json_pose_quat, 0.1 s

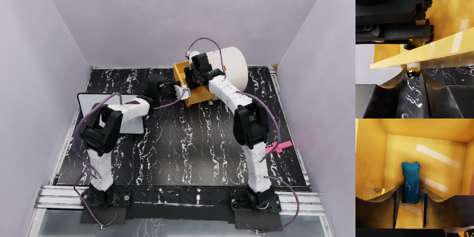R 541 -45 126, 67 31 -67, 42 -91 0, 33. L 511 25 132, 64 -69 -34, -62 -21 -76, 23. Camera -101 -6 865, 50 3 -87, 3 -100 -2
{"right": {"position": [0.541, -0.045, 0.126], "rotation": [0.087, -0.893, -0.195, -0.397], "gripper": 0.033}, "left": {"position": [0.511, 0.025, 0.132], "rotation": [0.033, -0.523, 0.628, -0.576], "gripper": 0.023}}

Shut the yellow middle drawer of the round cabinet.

{"right": {"position": [0.549, -0.041, 0.189], "rotation": [0.088, -0.884, -0.190, -0.417], "gripper": 0.034}, "left": {"position": [0.511, 0.025, 0.133], "gripper": 0.011}}
